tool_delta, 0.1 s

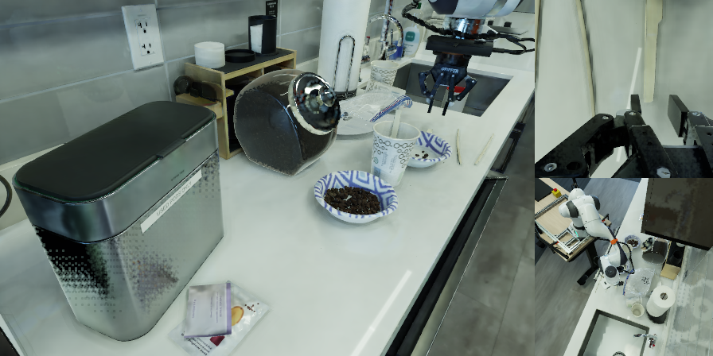R 450 336 858, -7 99 -13, -86 1 51, 32. Camera 401, 0 54 84, 100 -1 0

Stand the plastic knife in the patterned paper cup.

R500501506500500500501
